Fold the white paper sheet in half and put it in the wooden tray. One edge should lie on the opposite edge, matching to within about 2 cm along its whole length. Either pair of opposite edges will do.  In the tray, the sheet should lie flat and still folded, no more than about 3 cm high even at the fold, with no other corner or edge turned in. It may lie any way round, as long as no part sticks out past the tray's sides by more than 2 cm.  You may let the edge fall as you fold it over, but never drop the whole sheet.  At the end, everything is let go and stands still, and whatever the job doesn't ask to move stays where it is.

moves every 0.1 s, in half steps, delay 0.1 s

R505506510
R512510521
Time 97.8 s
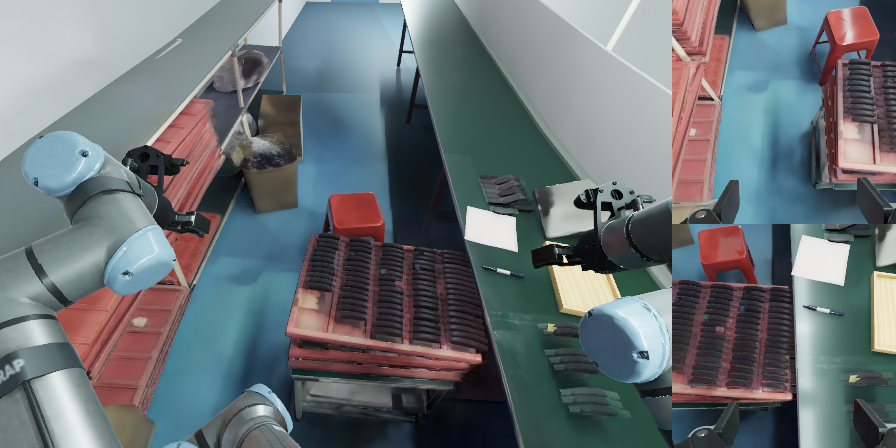C545 R613632356506589544600497492088 L428629370502589546600500495088

R529526551498502499500
R545542577496504501500
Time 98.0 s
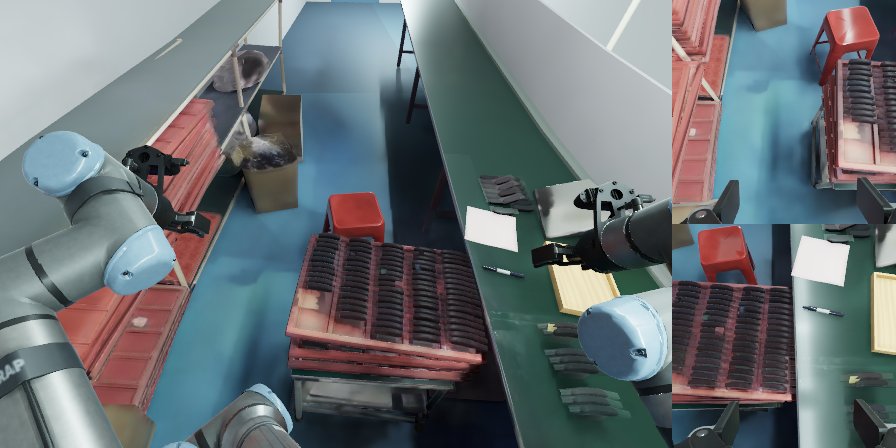C545 R614632356506589545600497492088 L428629370502589546600500495088

R564560612496506501500
R580574639493506502500
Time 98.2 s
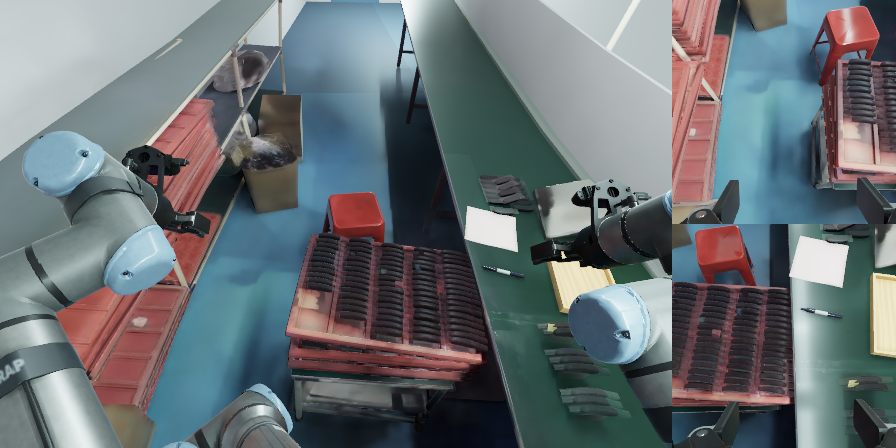C545 R616634361507590544600497491088 L428629370502589546600500495088

R590582658493508502493
R600588667490508503493
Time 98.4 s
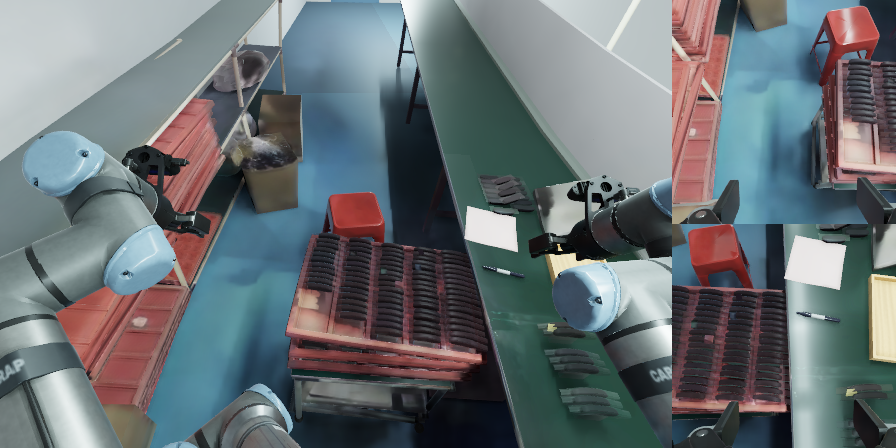C545 R620638369507590542599497490088 L428629370502589546600500495088

R602594672490510503487
R603596675489510502487
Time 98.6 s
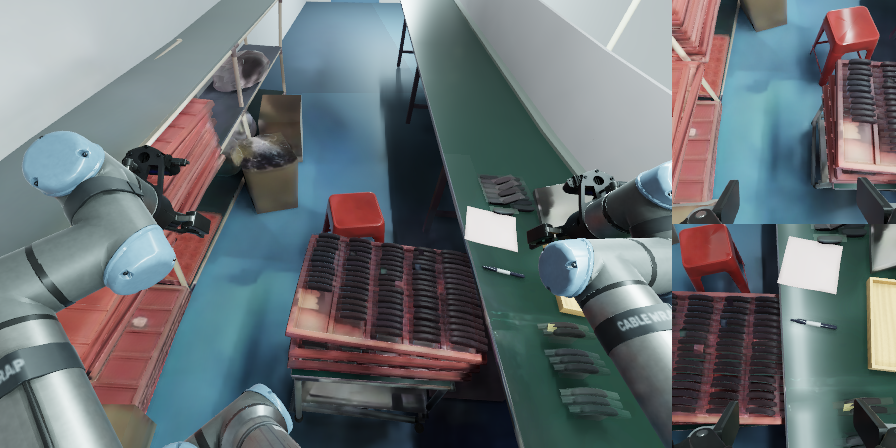C545 R624642376507591541599497489088 L428629370502589546600500495088

R603600675489512502486
R603602675488512504487
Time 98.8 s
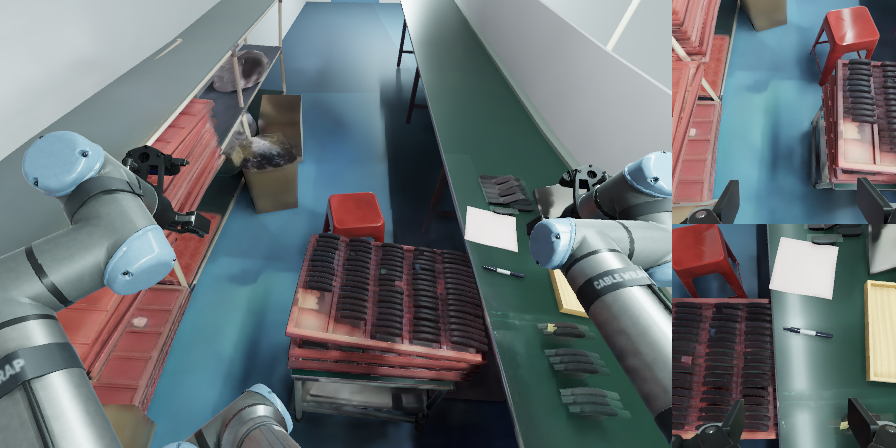C545 R630647386507592539599498487081 L428629370502589546600500495088

R603604675488514504485
R602606672488514504486
